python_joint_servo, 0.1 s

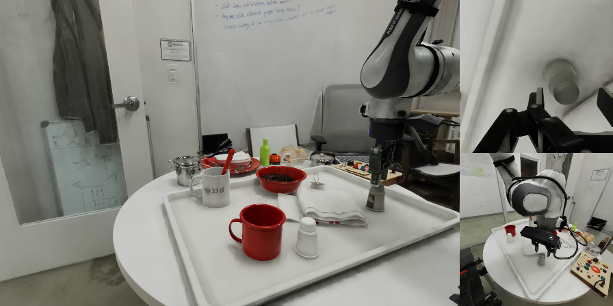R joints -4 17 -11 -140 8 156 -37, 462 -138 89, -1 0 -100, -26 96 0, 57. Camera 134 490 327, 85 -46 -26, -48 -88 -2
arm.servo_j([-0.074, 0.301, -0.199, -2.446, 0.139, 2.730, -0.647])
arm.gripper.move(0.057)

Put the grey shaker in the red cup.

arm.servo_j([-0.088, 0.331, -0.187, -2.437, 0.157, 2.751, -0.666])
arm.gripper.move(0.056)
